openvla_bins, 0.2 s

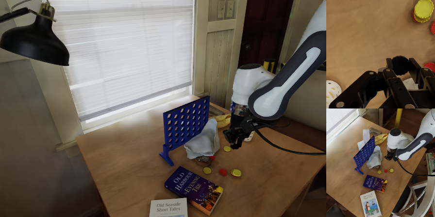R 311 157 777, 6 87 49, -94 21 -26, 30. Camera 605, -6 -88 -47

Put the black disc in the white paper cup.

138 109 136 127 118 123 39
